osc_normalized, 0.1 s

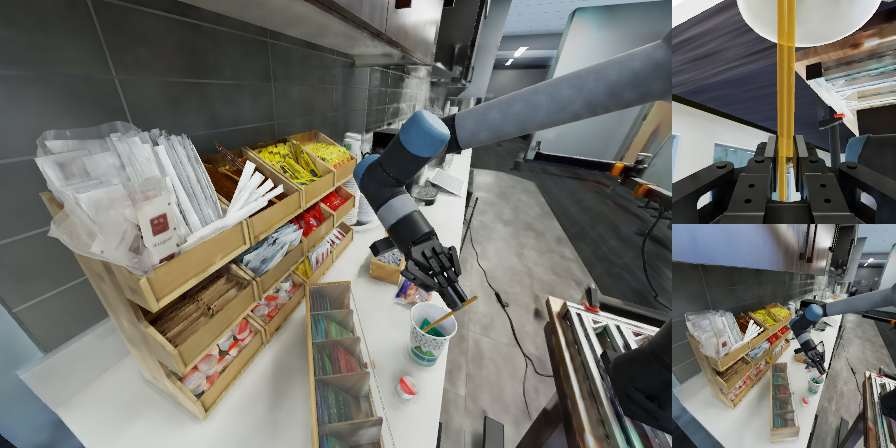R 393 162 202, -75 39 -53, -47 -88 0, 10. Camera 418 536 504, 42 -77 -47, -87 -49 2

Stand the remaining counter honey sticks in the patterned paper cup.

[0.001, 0.000, -0.050, 0.000, 0.000, 0.000, 1.00]
